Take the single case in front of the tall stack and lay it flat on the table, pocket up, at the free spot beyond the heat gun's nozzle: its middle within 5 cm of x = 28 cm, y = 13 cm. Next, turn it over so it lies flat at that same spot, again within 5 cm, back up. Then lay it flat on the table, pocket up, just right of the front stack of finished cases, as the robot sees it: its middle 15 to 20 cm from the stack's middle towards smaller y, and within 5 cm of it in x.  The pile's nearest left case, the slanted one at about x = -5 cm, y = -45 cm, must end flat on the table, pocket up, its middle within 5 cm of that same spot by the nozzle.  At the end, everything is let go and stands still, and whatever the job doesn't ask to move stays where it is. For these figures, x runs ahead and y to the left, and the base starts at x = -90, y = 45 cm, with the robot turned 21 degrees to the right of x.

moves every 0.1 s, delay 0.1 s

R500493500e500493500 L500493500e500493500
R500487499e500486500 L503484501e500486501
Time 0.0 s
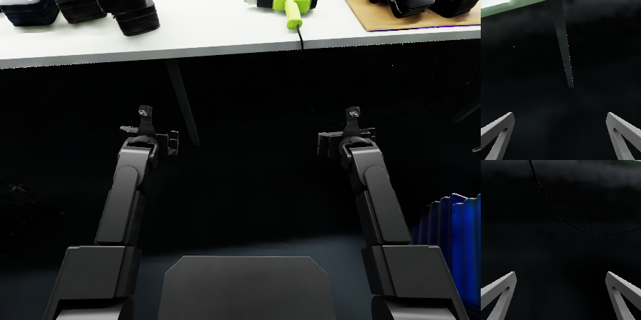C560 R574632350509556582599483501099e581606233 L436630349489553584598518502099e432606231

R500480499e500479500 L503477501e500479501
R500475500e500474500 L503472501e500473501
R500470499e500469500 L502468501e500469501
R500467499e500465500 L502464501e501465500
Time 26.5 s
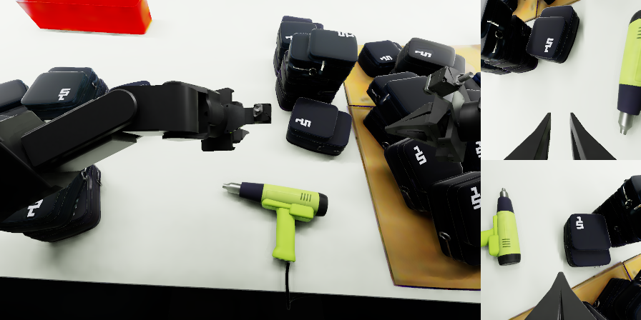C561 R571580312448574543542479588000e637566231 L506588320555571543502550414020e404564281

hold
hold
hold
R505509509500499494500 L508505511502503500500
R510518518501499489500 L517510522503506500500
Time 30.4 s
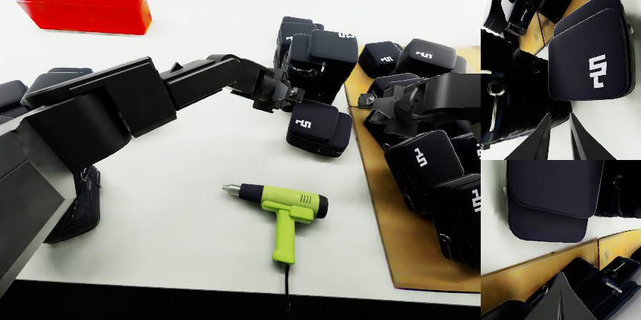C561 R586610339490589545518457589000e627573253 L536610358572562530472566430020e441558304

R504551502494498500500 L501553495496496501500
R504554500493498499500 L499563489494496502500
R504540498495499499500 L497547491495497502500
R503523498 L497528496497498501500
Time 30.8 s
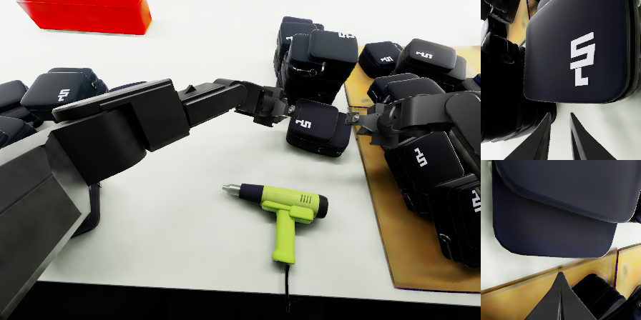C561 R586627341488591540514461591000e624576255 L537626358570563532475564428020e446563302

R501508500 L501512498
R498504500 L505508495
R490501502 L510506491
R487500504 L512506490
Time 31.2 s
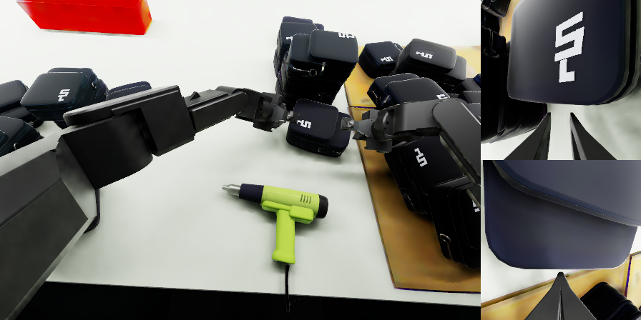C561 R586632341488591539514462592000e623577256 L537630359570564533476564427020e448565302

R485499505 L511506490
R487499505 L510506490
R485499501501498502500 L498506485498496500500
R480499498501495504500 L491505477497493499500
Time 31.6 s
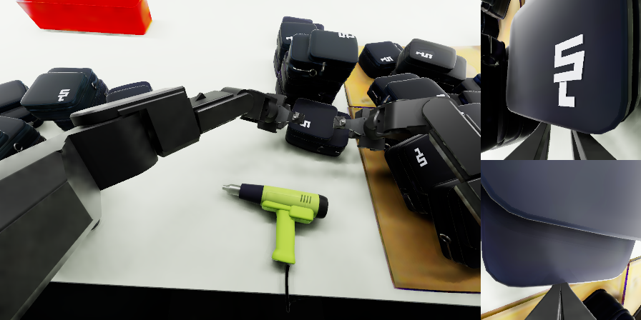C561 R582632342489591539514462591000e620578257 L539630359567565535476564427020e449566301

R479498495502499510500 L488502468494493497506
R476498495503504516500 L487501466493493497506
R474498492501508523500 L488497470492493497509
R473496493500511526500 L488496470491493497506
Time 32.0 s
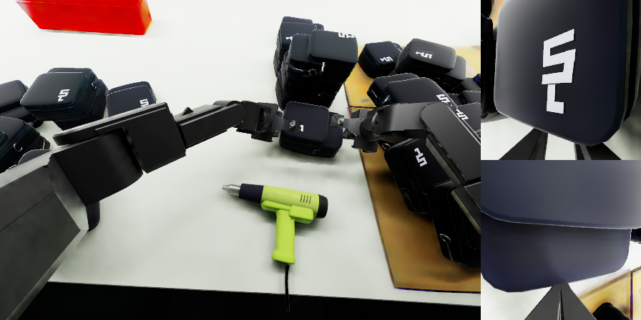C561 R576632342477588542523463590000e619581255 L532632352560569541485560422026e441571296

R475496496498511527500 L489496471491493497509
R477497495495510528500 L490497470490493496506
R486499497497506517500 L499496477494497496500
R493501497499502506500 L506495484498501496500
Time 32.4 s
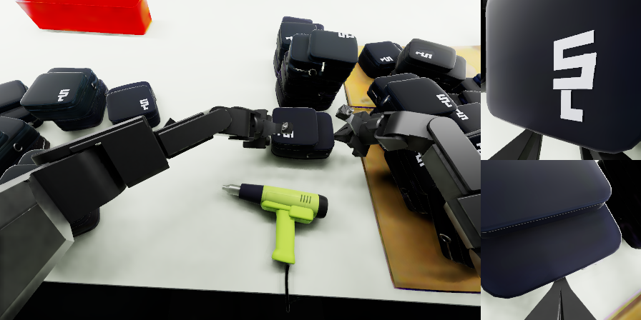C561 R569631341454577544547479586000e617586250 L524633346554573541495551414035e433575291

R495498498 L508495489499502496500
R494498499 L507495490499502497500
R493497499 L506495490498502497500
R493497499 L506495491499502497500
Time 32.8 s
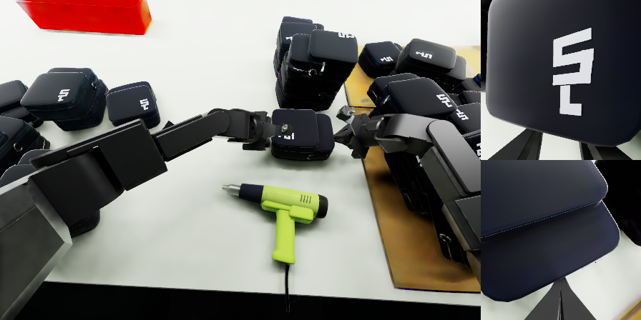C561 R569632340453577544548481585000e616587249 L524633344555573540495551414035e432576290

R494497499 L506496492499501497500
R494497499 L506496494
R494496500 L506496496
R494496501 L505496497
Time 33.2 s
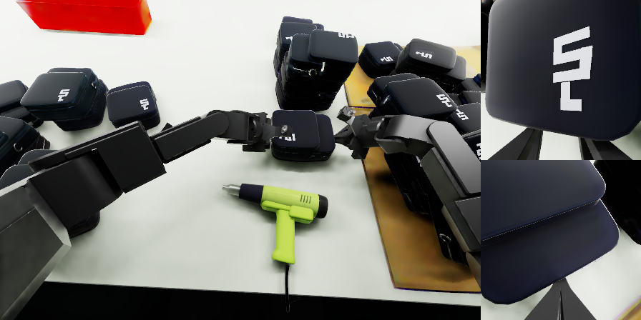C561 R569632340453577544549481585000e616587249 L525633343556573540496551414035e432577290

R494496500 L505497497
R494496500 L505497497
R494496501 L505497497
R494496501 L505496497
R494496500 L505497497
R494496500 L505497497
R494496500 L505497497
R494496500 L505497497
R494496500 L505497497
R493495501 L506493497
R491495501 L508490497
R490491501 L509485497
R490488500 L510481498
